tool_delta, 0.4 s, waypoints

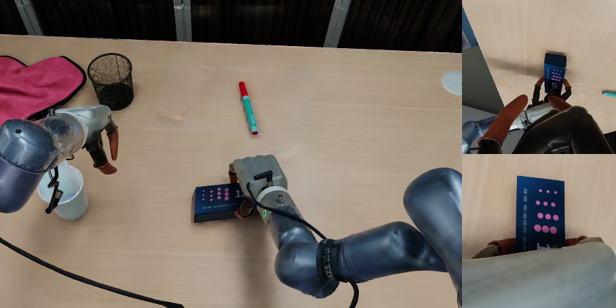R 34 829 424, -45 89 -6, -13 0 99, 52, tips -7 92 124, -17 135 144, -21 86 87, -36 86 75, -51 88 65. L -175 670 403, 56 81 -17, -7 25 97, 22, tips 24 93 113, 46 115 135, 40 78 83, 51 81 67, 66 79 55. Camera 861, 2 84 54, 100 -2 0

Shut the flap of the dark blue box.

R497500504500499500497t500500500i500500500 L506500495500500500497t500500500i500500500
